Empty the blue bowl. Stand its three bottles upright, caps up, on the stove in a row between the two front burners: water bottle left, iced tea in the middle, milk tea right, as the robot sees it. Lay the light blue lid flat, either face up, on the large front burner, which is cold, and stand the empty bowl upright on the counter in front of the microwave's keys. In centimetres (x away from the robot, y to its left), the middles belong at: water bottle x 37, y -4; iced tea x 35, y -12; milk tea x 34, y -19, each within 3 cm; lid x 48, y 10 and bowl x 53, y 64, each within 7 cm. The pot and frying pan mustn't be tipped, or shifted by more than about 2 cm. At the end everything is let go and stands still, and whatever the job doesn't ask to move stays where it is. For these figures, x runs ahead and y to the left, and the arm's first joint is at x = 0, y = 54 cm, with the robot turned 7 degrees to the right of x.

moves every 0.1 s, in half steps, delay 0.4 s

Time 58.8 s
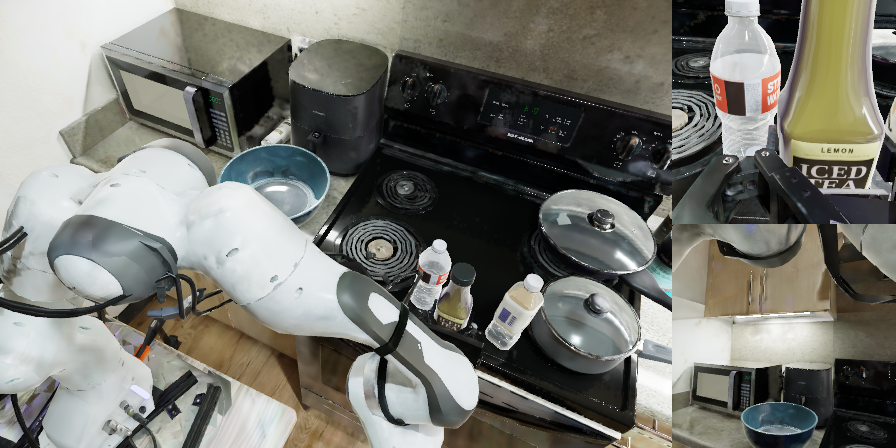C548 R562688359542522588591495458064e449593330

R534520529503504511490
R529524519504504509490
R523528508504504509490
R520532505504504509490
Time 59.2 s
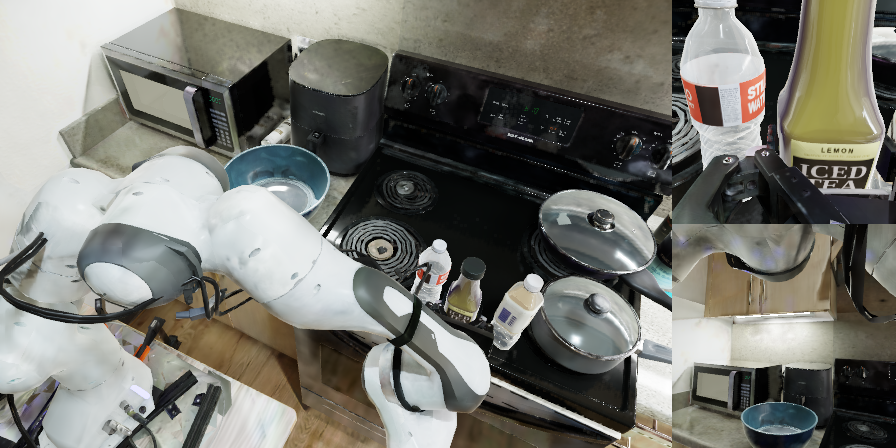C548 R567690364542522588591496458064e452597331

R519532504504504509490
R517530503502504508490
R517528503502504508490
R517524503503504506490
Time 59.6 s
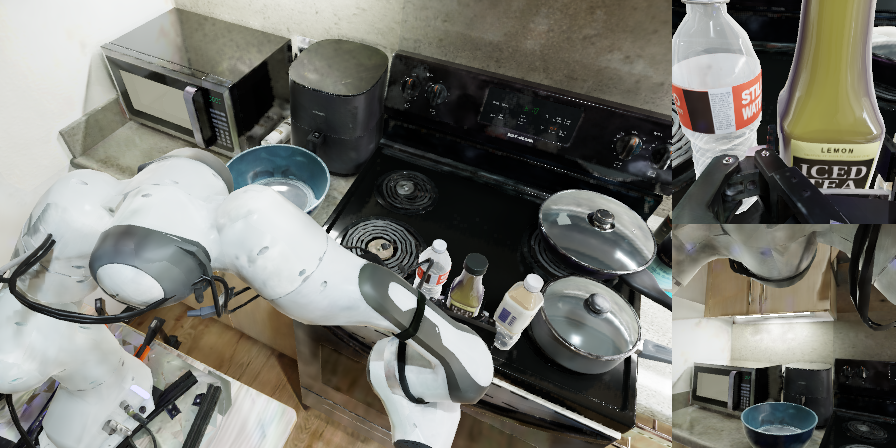C548 R569692367542522588591496458064e454599332

R517522503503504506490
R516518504502502505490
R516516504502502505490
R514514503502502505490
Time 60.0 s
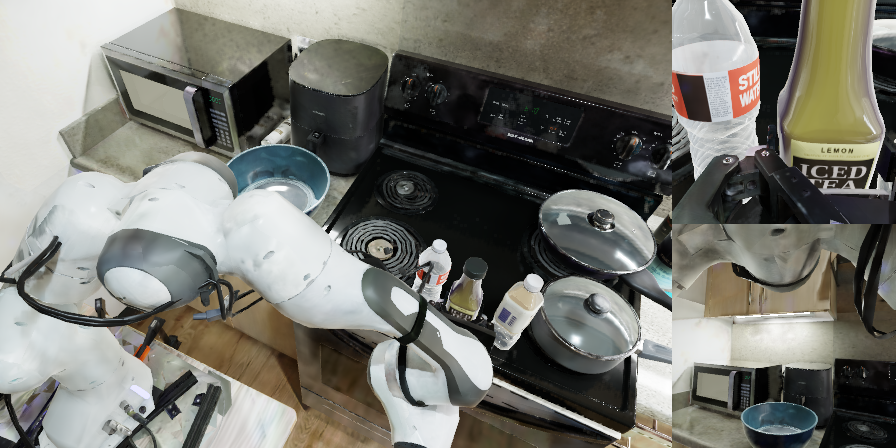C548 R569695367542522588591497458064e455600332

R514514503502502505490
R514516503502502505490
R511514504502502505490
R510514503502502505490
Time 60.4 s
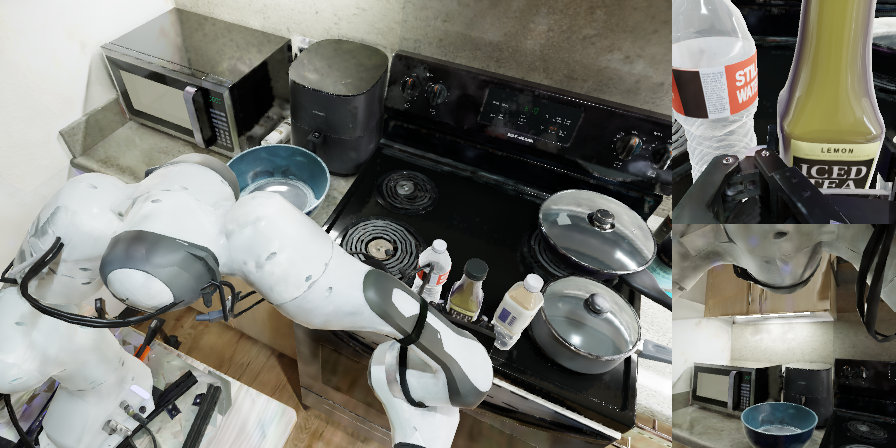C548 R569695367542522588590498457064e455601332

R505514503
R502514501
R497514501
R497514501
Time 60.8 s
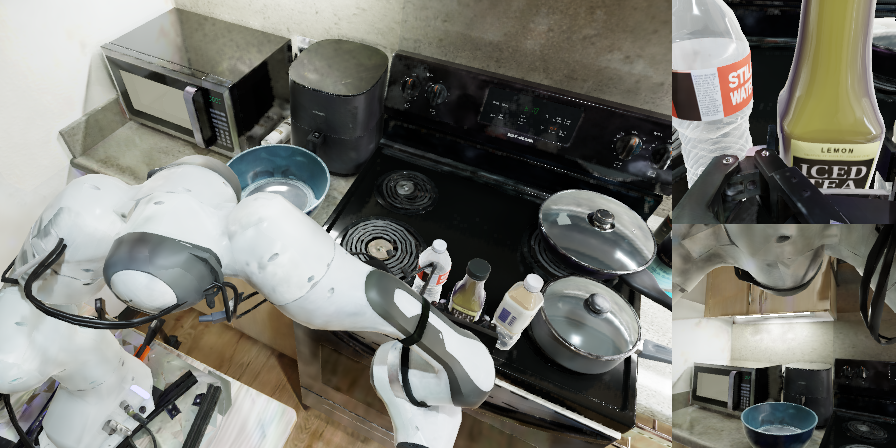C548 R571695367542522588590498457064e456601332

R496514500
R496514500
R496512500
R496512500
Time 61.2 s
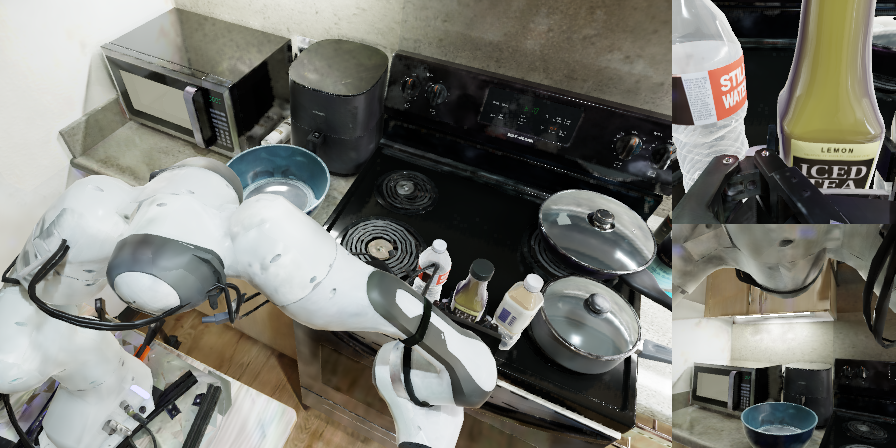C548 R572695367543521588590500456064e456602332

R496512500
R496512500
R496512500
R496512500497500501514
R496512500497500501509
R496512500497500501509
R495506502
R498490499
R503480495
R503480495
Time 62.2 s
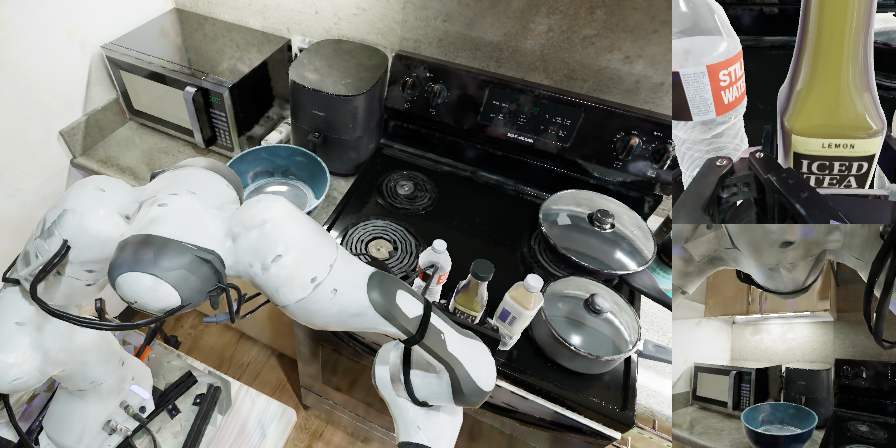C548 R571697367543522588590501456071e457602332

R500482496
R498486496
R495490497
R494494499
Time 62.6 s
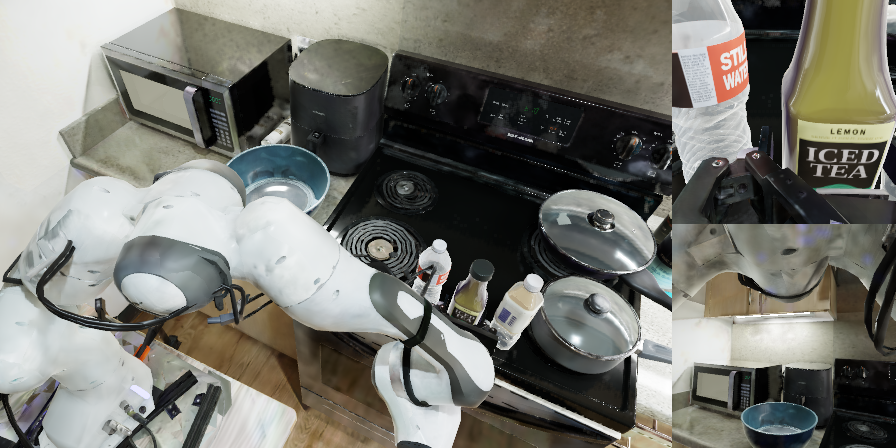C548 R571699368542523588590500457073e457603333

R482488476
R468480452
R450466437501498503500
R436456434501494503500
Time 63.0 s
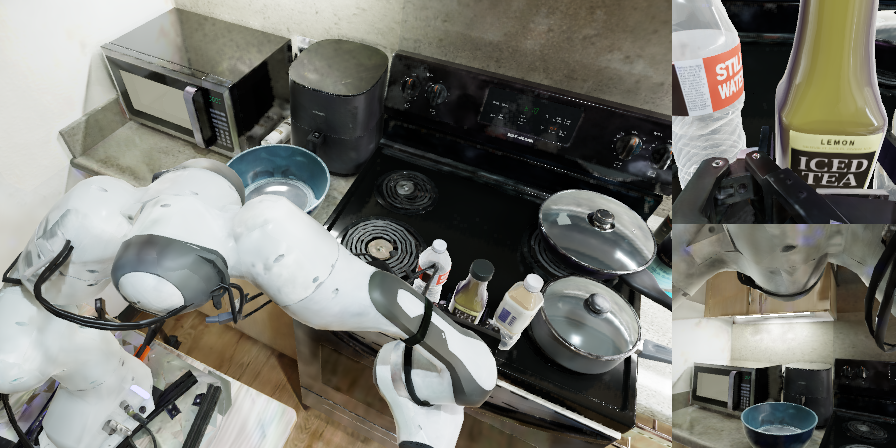C548 R572697367543523588590499456073e457603333

R420448450497486505500
R409444469494478506500
R402448499488468509500
R398452522484462512500
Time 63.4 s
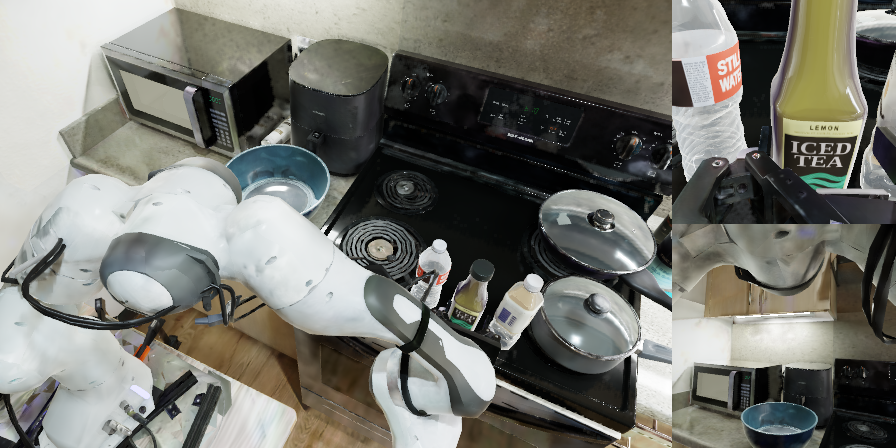C548 R570695361544524587589499455073e455600331

R398460541480456514500
R401468552477454512500
R405476561474454513500
R411482564473454512500
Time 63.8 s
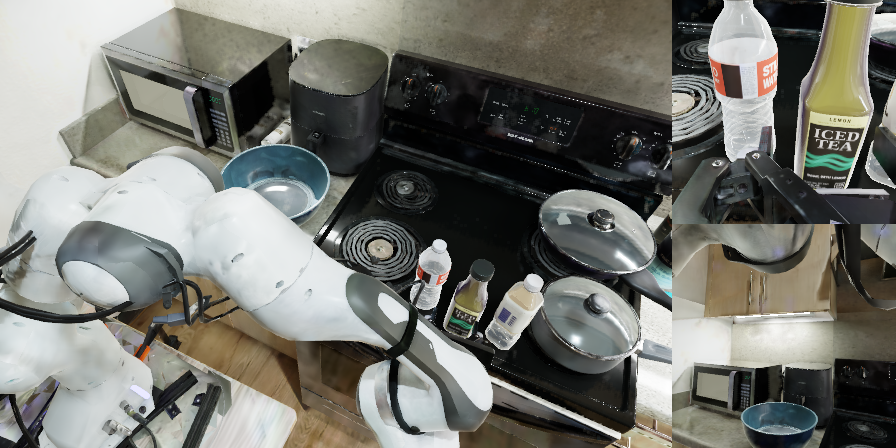C548 R559688355534529589594497465073e449594329

R413486568473456510500
R416488567472456509500
R419490566473456508500
R421492566471456507500
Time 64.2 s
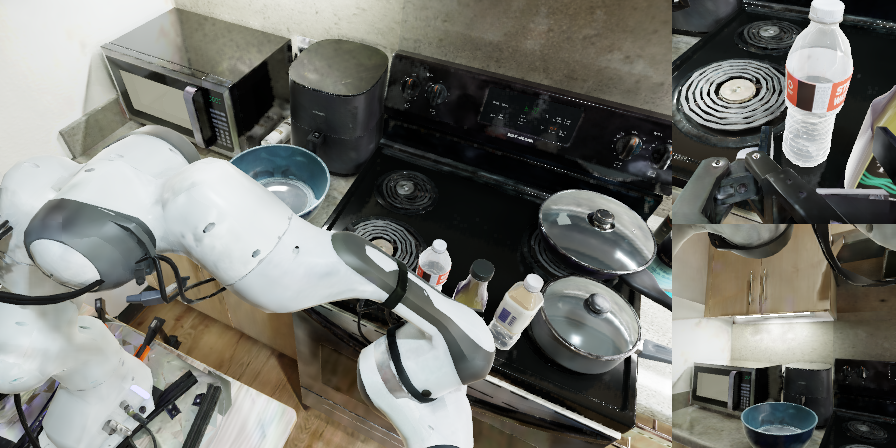C548 R547684362513541590599498487073e444588331

R428492567470458504500
R431494569469458503500
R437496570468460500495
R442498570467460497495
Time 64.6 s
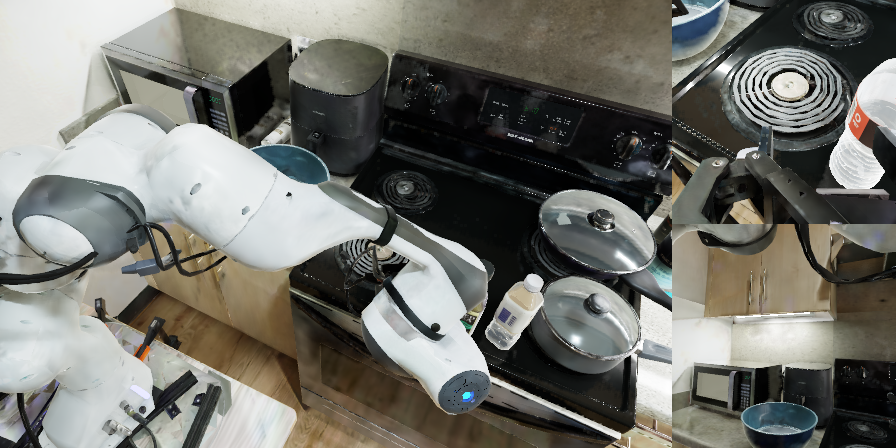C548 R536682373492554584599499510073e439585336

R448502572466462495494
R452502572467462493500
R454504573466462490500
R457506572466462490500
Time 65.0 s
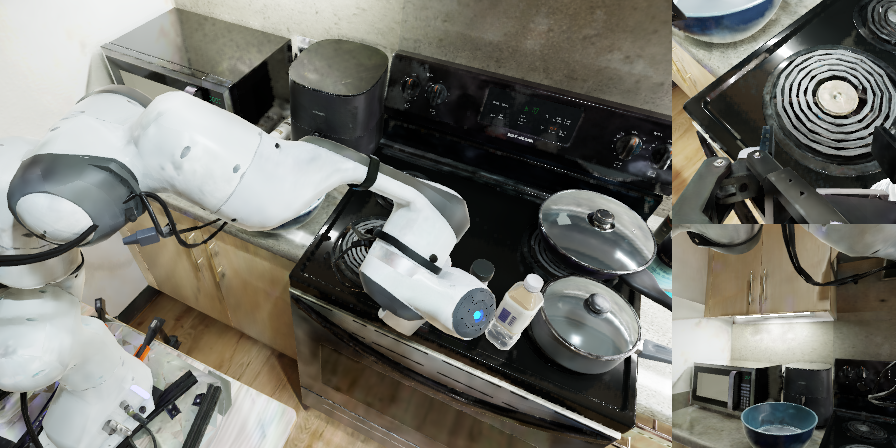C548 R525681384475565571595501532070e435582341

R460506571467462488500
R461508572468464487500
R463508573469464482494
R464510572470464480494
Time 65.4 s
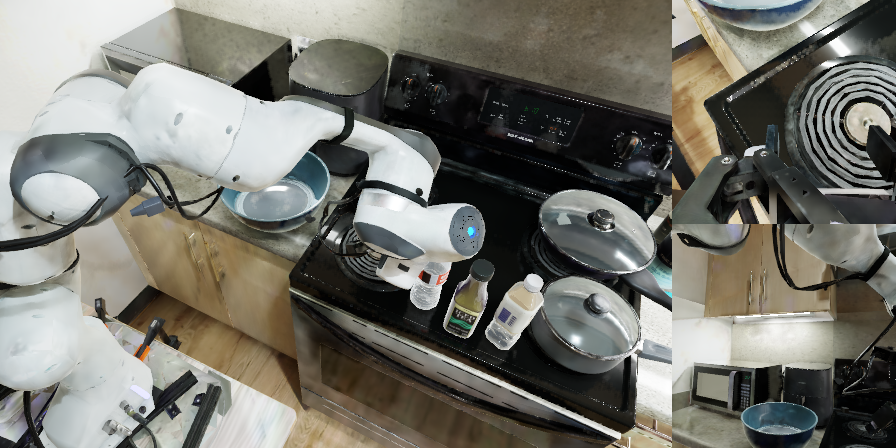C548 R517682396466576554586503550065e431580346

R463510573471464481494
R463510573472464480500
R466512573473464478500
R467514574473464478500
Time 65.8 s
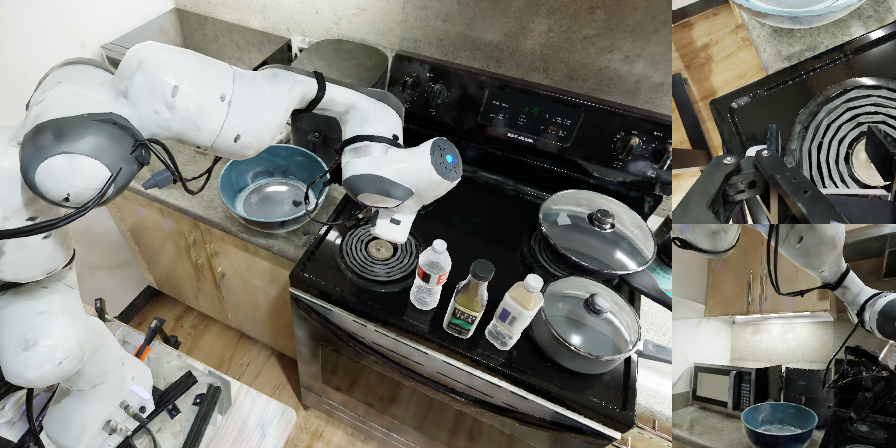C548 R510683408463586535575505566061e428580352

R467514574474464476500
R469516575477466476500
R471520576478466474500
R474524575479466472500
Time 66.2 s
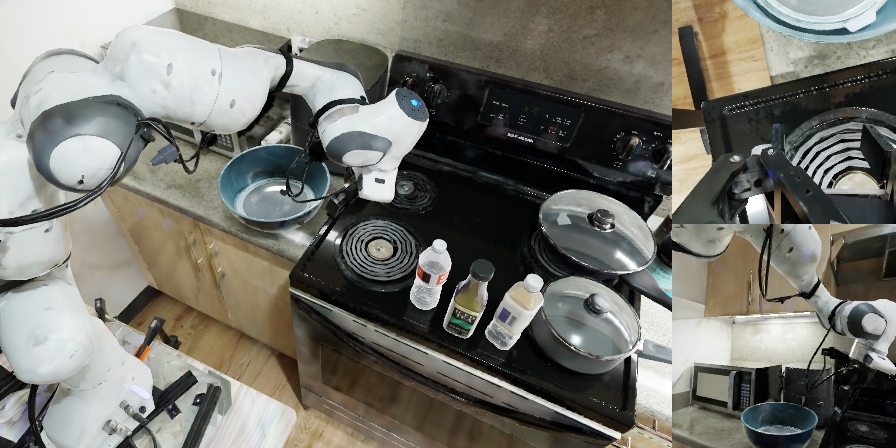C548 R503685420468593517561507579058e425579357

R474528575479464472500
R474534575481464473500
R474540570484470475500
R477540561486476480500
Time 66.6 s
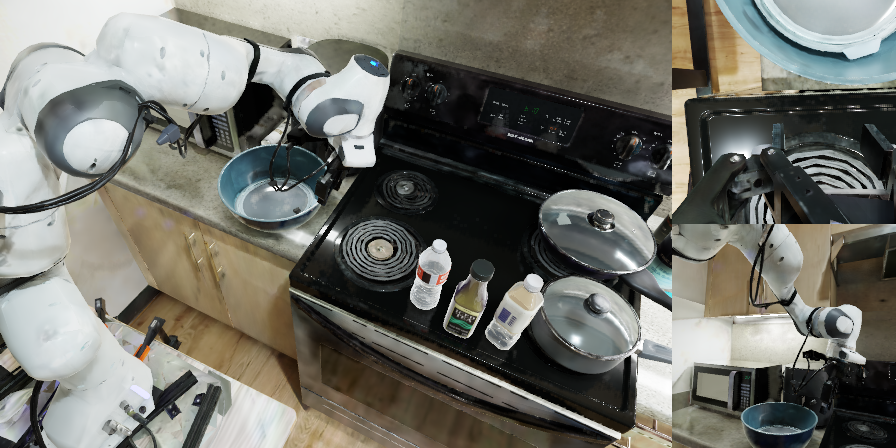C548 R497686432479598502547508588058e421579362

R484538548488482484500
R493530528492490491500
R499526522495494493500
R501524519496496495500
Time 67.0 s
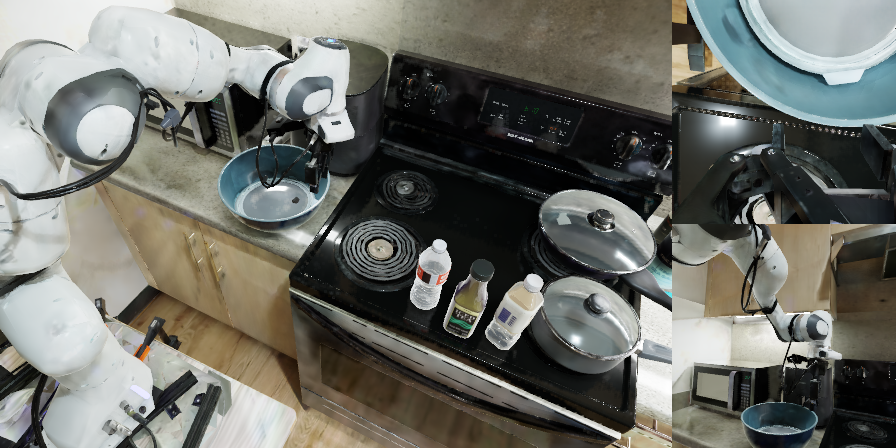C548 R491689444493599492531509595058e418580367

R498522520496496495500
R495524520495496497500
R495522520493498496500
R496522519493498496500
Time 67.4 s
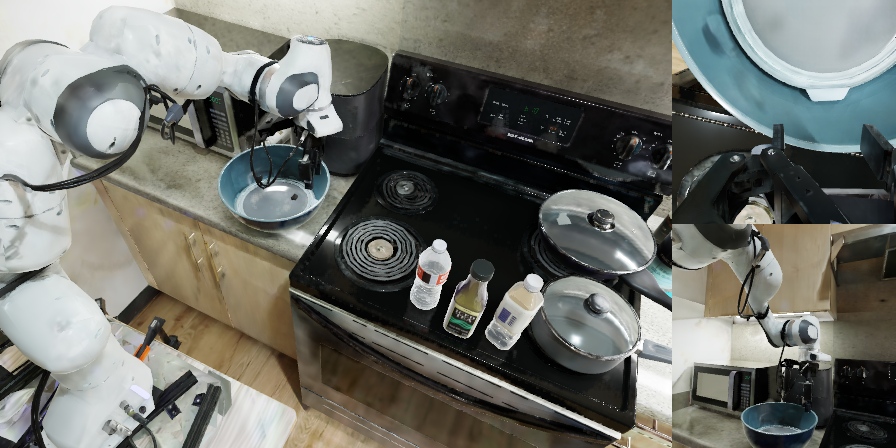C548 R488692449499599490526510596058e417581370

R498522520496498495500
R500522521496498495500
R503518515
R506516510
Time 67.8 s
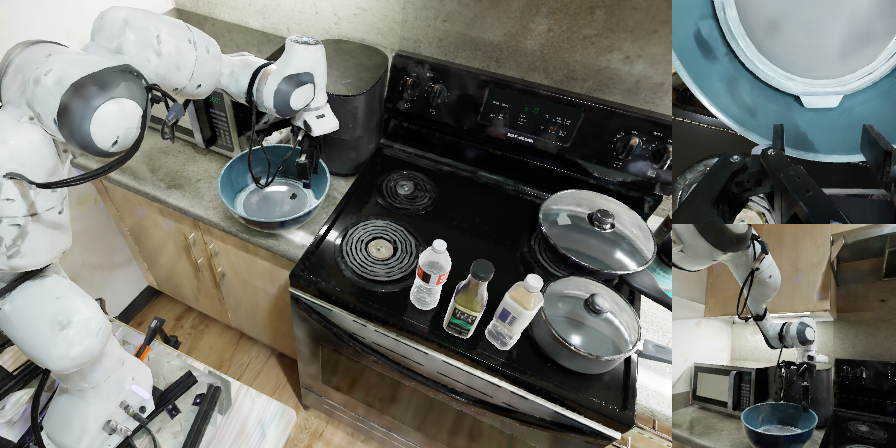C548 R487693451501599489524510597058e417582371

R507514508
R508512507
R508512507
R508512507
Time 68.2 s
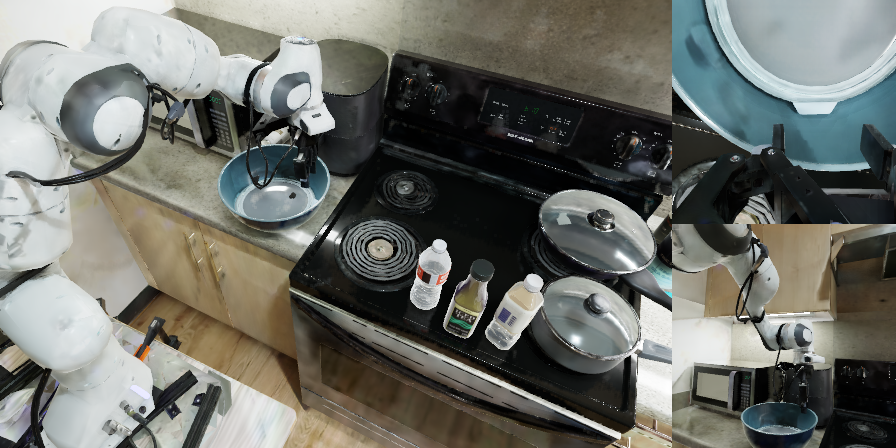C548 R485694453502599489523510597058e417582372

R508512507
R506510506
R504504505
hold
R498496499
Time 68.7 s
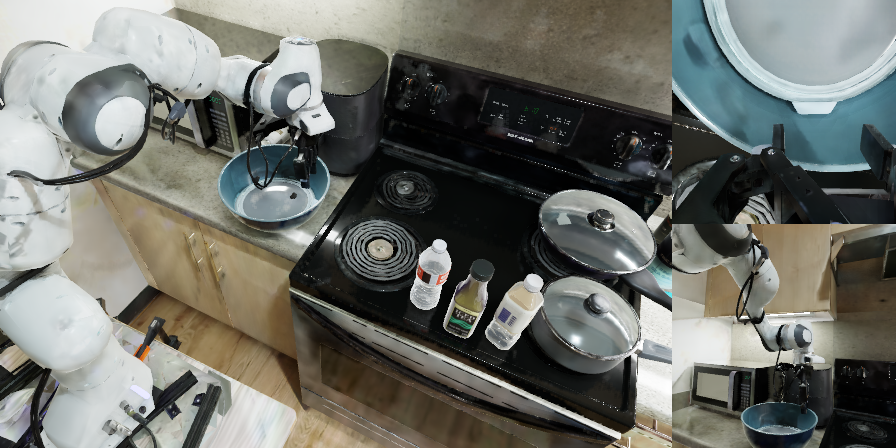C548 R486695453503599488523511597058e417583372

R496496495
R497496494
R495496493
R497496494
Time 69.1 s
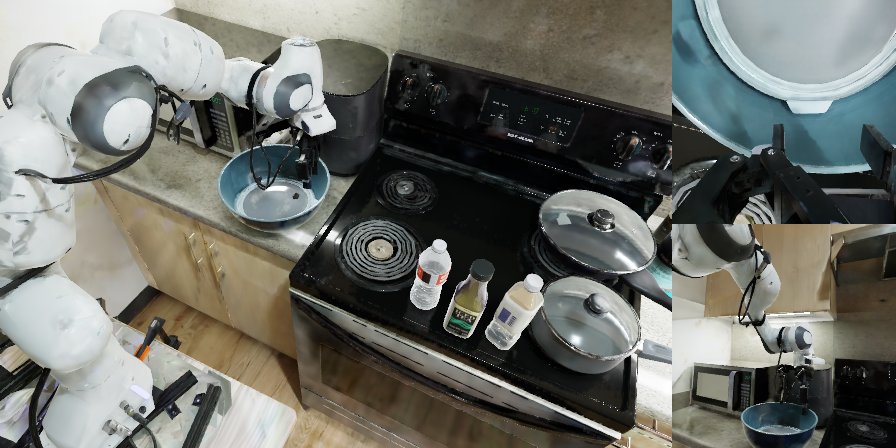C548 R487697454503599488523511597058e418584374

R496496495
R498496496
R498496496
R498496496
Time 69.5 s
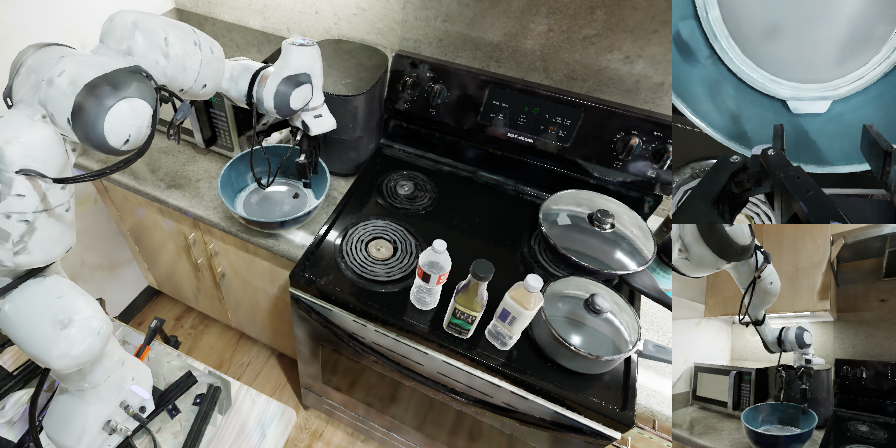C548 R487697454503599487523512597058e418584374

R498520496499500502491
R498542496499500502491
R495564497497502501494
R497582498
R499570502
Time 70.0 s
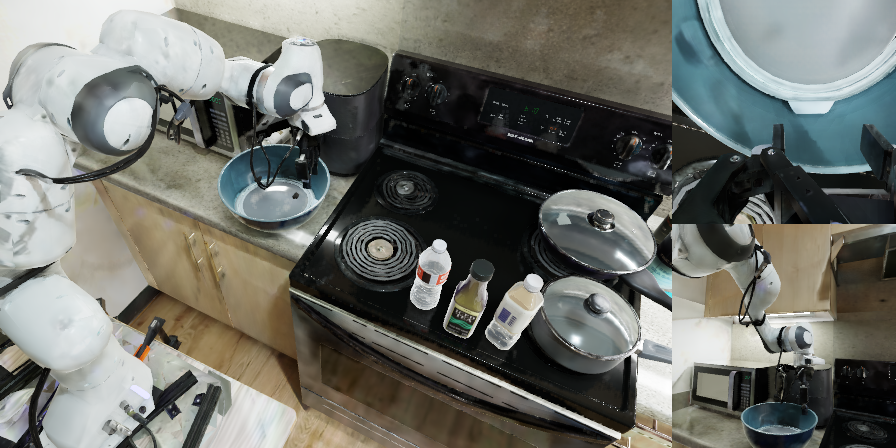C548 R487697454503599487523512596056e418584374

R502568504
R505560503503500499500
R505556503
R505546503
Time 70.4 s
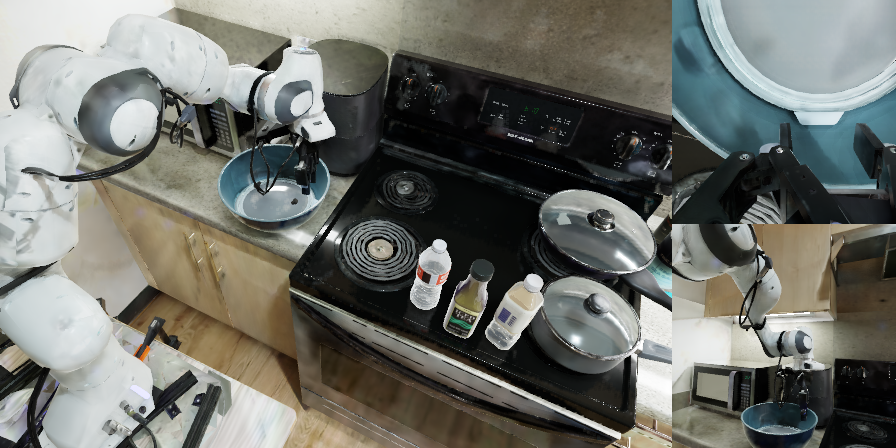C548 R485702453501599484524515596049e419586376

R508542502
R508538502
R508536502
R507536499
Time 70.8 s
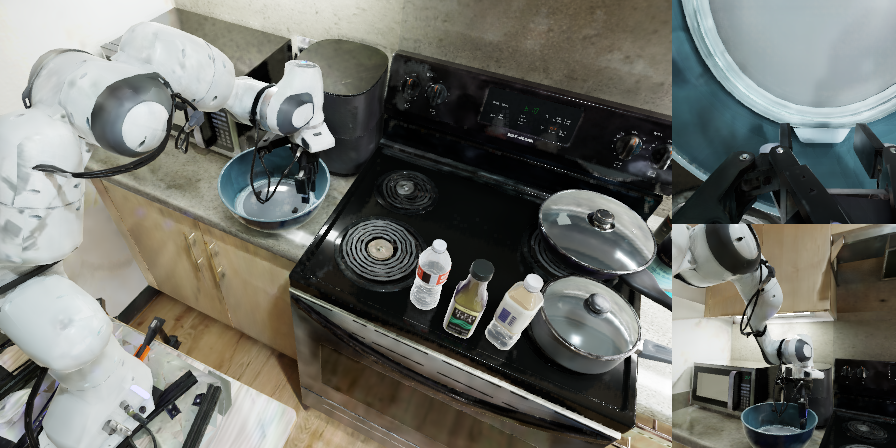C548 R485709452500599483524516596049e421588378

R507536499
R508538498
R510534499
R510528499
